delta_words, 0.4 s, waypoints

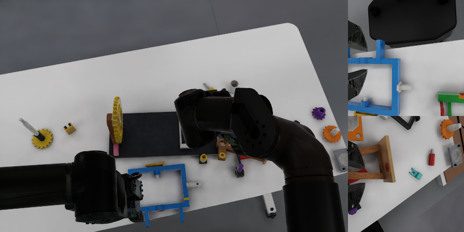R 223 1029 302, 52 81 -27, -26 -15 -95, 25. L -91 997 127, 16 99 -2, -10 4 99, 32. Camera 1099, 0 93 37, 100 0 0

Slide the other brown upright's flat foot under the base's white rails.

R right 0 tipaway 0 open 1 L right 28 down 6 away 3 tipnear 1 cw 1 tipleft 9 open 1
